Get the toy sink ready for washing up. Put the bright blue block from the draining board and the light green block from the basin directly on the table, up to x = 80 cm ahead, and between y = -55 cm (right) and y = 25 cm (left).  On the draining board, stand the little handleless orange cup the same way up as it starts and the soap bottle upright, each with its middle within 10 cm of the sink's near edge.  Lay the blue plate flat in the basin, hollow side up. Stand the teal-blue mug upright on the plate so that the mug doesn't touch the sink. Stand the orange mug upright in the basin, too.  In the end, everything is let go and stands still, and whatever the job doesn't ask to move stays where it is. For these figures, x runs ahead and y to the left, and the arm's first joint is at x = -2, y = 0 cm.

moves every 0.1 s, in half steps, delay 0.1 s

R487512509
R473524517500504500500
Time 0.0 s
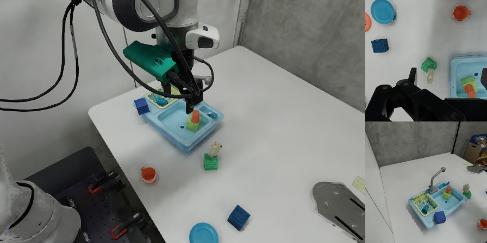C549 R500599348500600492433505574087e406502284

R455540530502506499500
R443552543504510498500
R438556546504510498500
R437556548504510498500
R440556549504512498500
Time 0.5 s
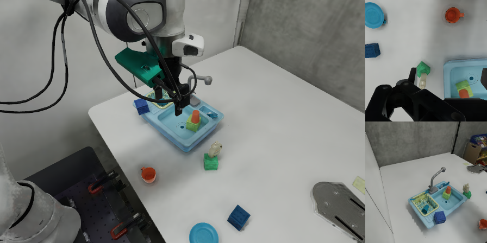C549 R492607354499600492435505576087e406502285

R441556551505512497500
R457542538504510498500
R459544542504510498500
R460546548504512498500
R453554556504512500500
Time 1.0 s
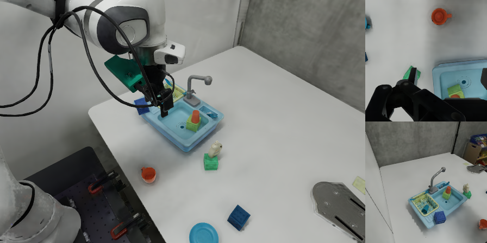C549 R482616361500600493439505579087e406502287

R462542544504510500500
R462544549504510500500
R462546553504510500500
R456552563504512500500
R465542550502510499500
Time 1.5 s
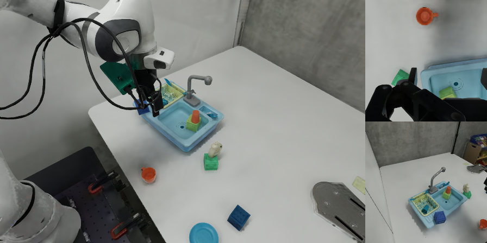C549 R475625370500600495442504582087e409502291

R465544554503510501500
R468546560503510501500
R464552570503512501500
R474540559503510501500
R475540565503510501500
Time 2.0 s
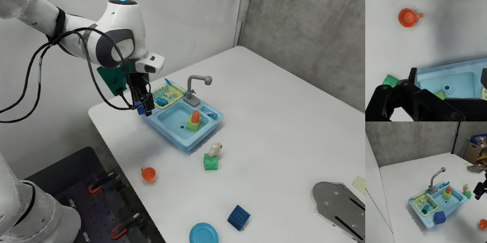C549 R467633379500600496446503584087e414502298

R479542572502510499500
R477546582502510499500
R482538566502508499500
R484542569502508499500
R487544574502510499500
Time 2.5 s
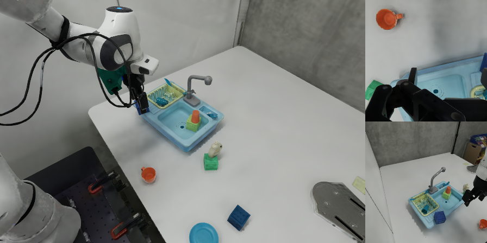C549 R462641390499600497450502587087e420504307

R485548584502510499500
R489538569500508500500
R490540575500508500500
R491542582502508499500
R489546591502510499500
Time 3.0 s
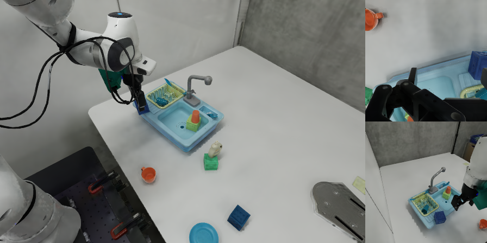C549 R458648401499600498454501589087e426509316

R493538573502508499500
R494540575502508499500
R499538575501508497500
R499538577501508497500
R502532564501508497500
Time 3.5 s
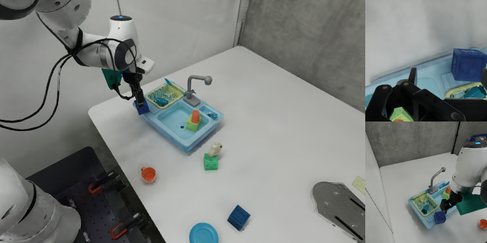C549 R455655413499600499458500591087e431514326

R503528557501506497500
R505524549501506497500
R507520544501506497500
R507518539501506497500
R507516535
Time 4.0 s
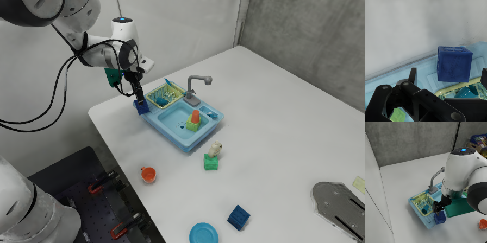C549 R454659422499600500460500592087e434519333

R508512528
R507510526
R507510526
R507510526
R507510521
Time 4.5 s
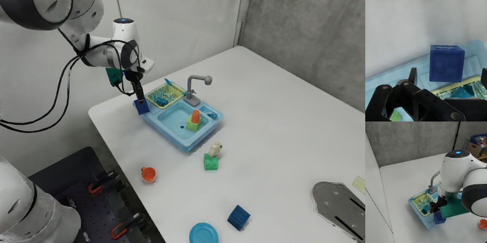C549 R453661426499600500461499592087e435522336

R507506517
R508504511
R509502509
R510500506
R510500506
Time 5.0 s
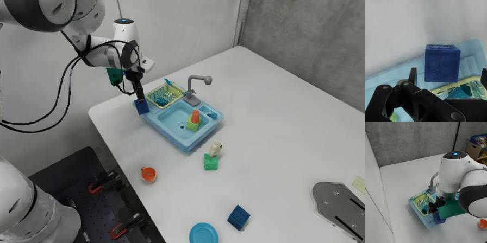C549 R453662427499600500461499592087e435523337

R507500505
R504502503
hold
hold
hold
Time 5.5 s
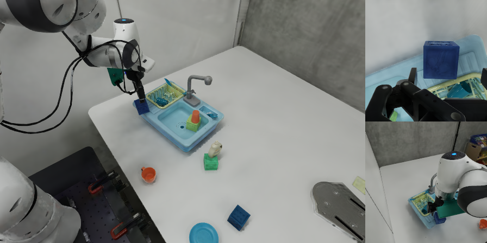C549 R454662428500600500462500592087e435523338

hold
hold
hold
hold
R502516495
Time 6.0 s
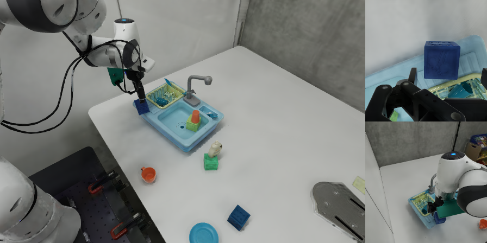C549 R454663428500600500462500592087e435524338

R503530492
R503532492
R503538496
R501536502
R502534508
R501532511506502499500
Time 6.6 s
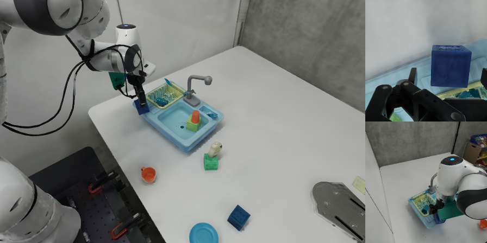C549 R455668425500600497462503592087e436526340

R501528511506502499500
R500526513506502499500
R500524513507500501500
R500524513507500501500
R502520512506500499500
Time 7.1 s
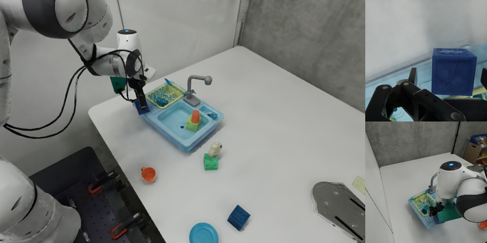C549 R455672425500600497462503593087e437528342

R502514512506500499500
R502508512506500499500
R499504512506500499460
R501504511506500499460
R501504511506500499460
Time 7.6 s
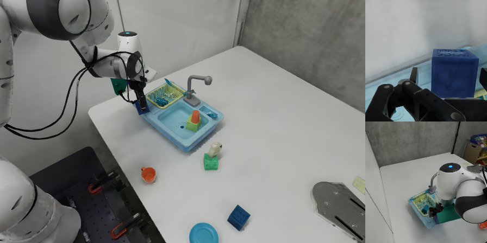C549 R455674426500600497462503593079e437529343

R499504507504500500460
R499504503504500500460
R500502500503500501460
R499502498503500501460
R499502498501500502460
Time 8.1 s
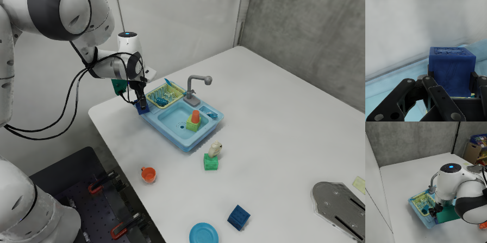C549 R455674427500600499462501593046e437529343

R498502496501500502460
hold
hold
hold
hold
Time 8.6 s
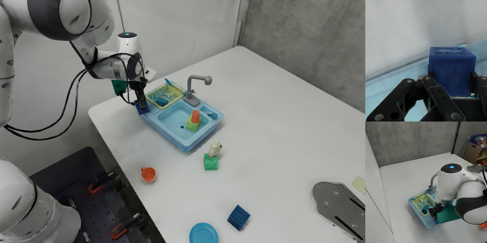C549 R455674427500600500462500593046e437529343

hold
hold
hold
hold
hold
hold
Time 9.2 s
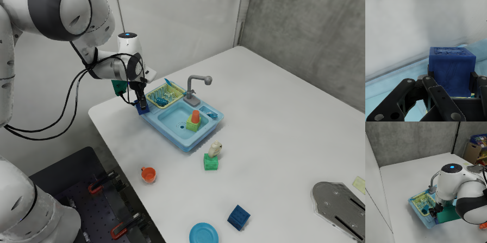C549 R455674427500600500463500593046e438529343

hold
hold
R499482498
R499462498
R507454469
R515446443499498498490
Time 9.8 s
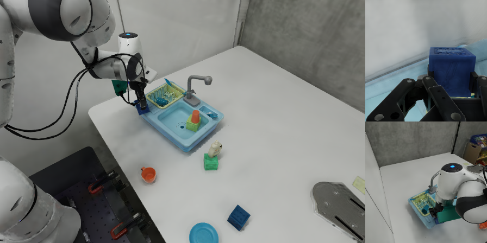C549 R455674427499600501463499593046e438529342

R516448435
R518458423
R517470417501496497490
R519482411
R522488408
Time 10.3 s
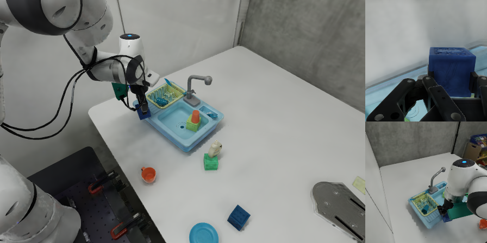C549 R459671414499600499462501592046e438523336

R524490407503496496490
R526490407503496496490
R526502416503496496490
R527516423504496495490
R527526430504496495490
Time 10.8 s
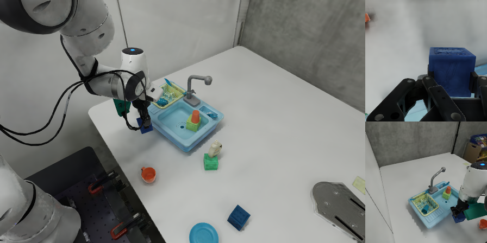C549 R462675397498600498460501592046e440520330

R522546450503496494490
R517560471502494495490
R513566491503494496490
R510566506503494496490
R510560515502496495490
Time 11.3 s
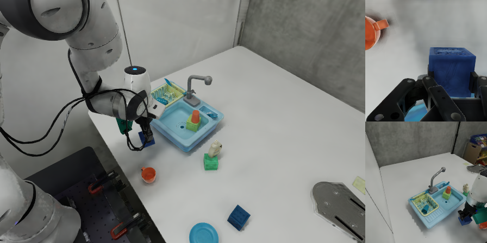C549 R464685386498600499459500591046e444523332

R514550522502496495490
R517534527502496495490
R518526527503496494490
R520522526503498494490
R519520524501498493490
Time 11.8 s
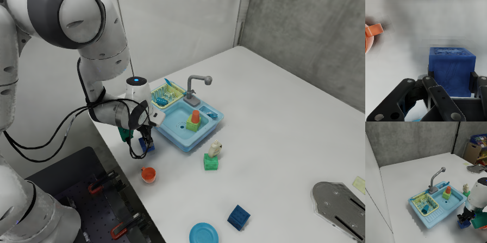C549 R463693385497600499458499591046e447529337

R518518522501498493490
R516516523501498493490
R516516523502498495490
R516518523502498495490
R518512522503498494490
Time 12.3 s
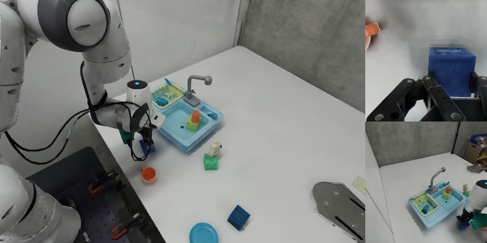C549 R463697385497600499457500591046e447532340

R518508522503498494490
R517502520502498495490
R516498521501498493490
R516498521501498493490
R516498521501498493490
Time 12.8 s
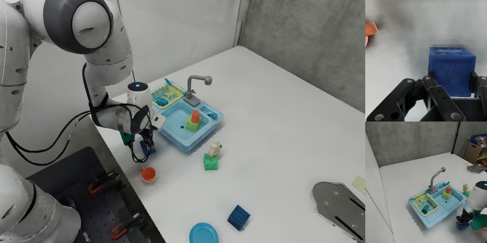C549 R464698385497600499457500590046e448533341

R514498518
R509500513
R505502506
hold
hold
